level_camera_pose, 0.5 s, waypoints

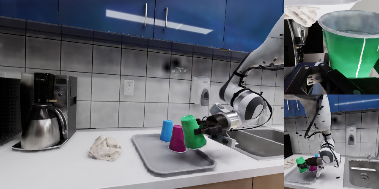R 208 161 573, -95 18 -27, 27 -1 -96, 72. Camera 311, 0 4 100, 100 -5 0
R552540393405518473527499404072

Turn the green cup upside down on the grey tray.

R548555397404514474527500404073
